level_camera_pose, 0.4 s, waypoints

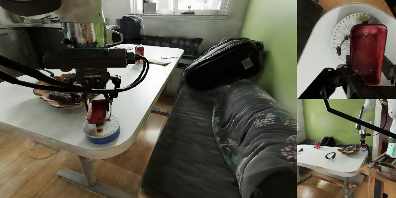R -137 232 345, 0 100 -1, -98 -1 -18, 50. Camera 307, 1 50 87, 100 -3 0
R466558336500600499402499482050

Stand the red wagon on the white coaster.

R466556337500600500402500481010
